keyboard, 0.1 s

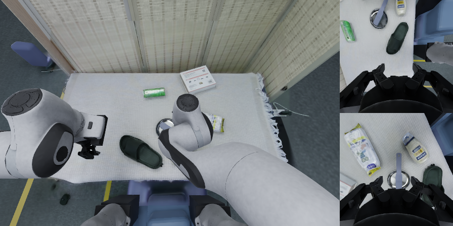R 61 736 218, 0 100 3, -59 3 -81, 85. L -269 582 122, 3 100 -3, -1 -3 -100, 85. Camera 887, 1 92 39, 100 -1 0

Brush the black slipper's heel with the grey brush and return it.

R> x1
